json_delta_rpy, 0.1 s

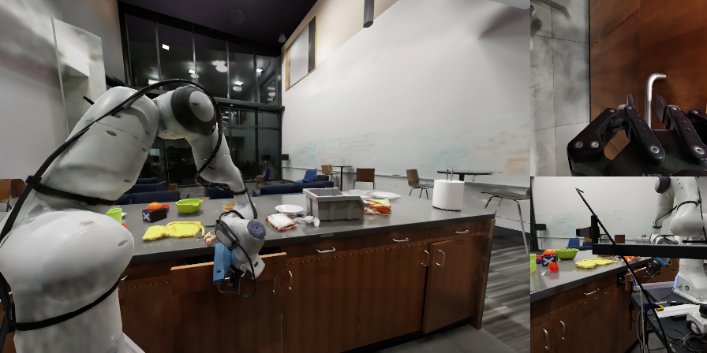R 437 29 -102, 20 51 -84, 69 53 49, 34. Camera -78 -401 409, 89 44 -11, 45 -90 -1

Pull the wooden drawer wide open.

{"arm": {"position": {"x": 0.0, "y": -0.4, "z": -0.1}}}
